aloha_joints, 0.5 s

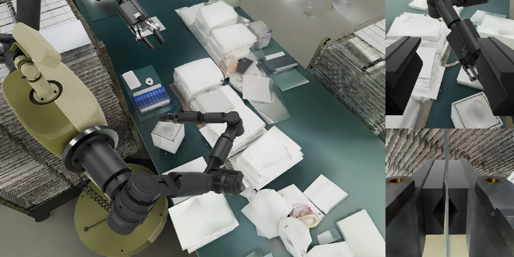R joints -46 75 53 -57 100 100 -31, 337 -54 259, -47 79 -40, 56 -8 -83, 2. L joints -59 91 106 -98 -69 -90 -49, 457 92 538, -1 -90 -43, -100 0 1, 40. Camera -12 -624 1235, 36 38 -85, 73 -69 0
[-1.034, 1.580, 1.854, -1.708, -1.201, -1.573, -0.850, 0.51, -0.804, 1.313, 0.932, -0.989, 1.744, 1.744, -0.535, 0.03]

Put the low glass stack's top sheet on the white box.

[-1.034, 1.580, 1.854, -1.708, -1.201, -1.573, -0.850, 0.55, -1.102, 1.139, 1.138, -1.056, 1.870, 1.442, -0.198, 0.00]
